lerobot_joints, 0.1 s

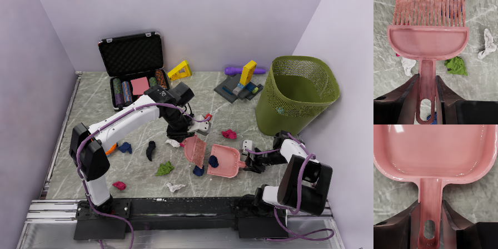R joints -21 75 31 -54 -43 -101, 170 -271 38, 15 67 -72, 98 -22 0, 26. L joints -47 103 98 -69 23 52, 226 2 187, -11 -45 -89, -98 22 1, 21. Camera -180 9 947, 52 -3 -85, -2 -100 3
{"right_j1.pos": -20.6, "right_j2.pos": 74.8, "right_j3.pos": 30.9, "right_j4.pos": -53.7, "right_j5.pos": -43.0, "right_j6.pos": -101.1, "right_grip.pos": 30, "left_j1.pos": -47.1, "left_j2.pos": 103.3, "left_j3.pos": 98.1, "left_j4.pos": -69.1, "left_j5.pos": 22.6, "left_j6.pos": 51.9, "left_grip.pos": 24}

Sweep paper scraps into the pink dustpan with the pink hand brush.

{"right_j1.pos": -15.8, "right_j2.pos": 70.6, "right_j3.pos": 31.5, "right_j4.pos": -53.4, "right_j5.pos": -39.1, "right_j6.pos": -93.8, "right_grip.pos": 0, "left_j1.pos": -51.4, "left_j2.pos": 109.2, "left_j3.pos": 104.3, "left_j4.pos": -68.0, "left_j5.pos": 21.5, "left_j6.pos": 48.1, "left_grip.pos": 0}
